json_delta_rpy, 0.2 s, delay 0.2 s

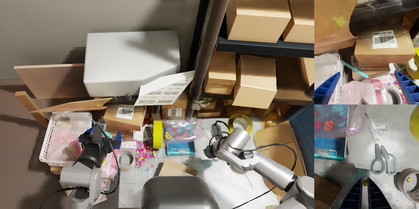R 387 -259 117, 26 4 -96, 13 -99 0, 8. L 436 216 255, 81 -13 -57, -18 -98 -3, 102. Camera 0 25 1307, 47 -2 -88, -2 -100 2

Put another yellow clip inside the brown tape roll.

{"right": {"position": {"x": -6.1, "y": -47.7, "z": -19.5}, "rotation": {"roll": -0.1, "pitch": 0.0, "yaw": -0.1}, "grip": 0.00}}
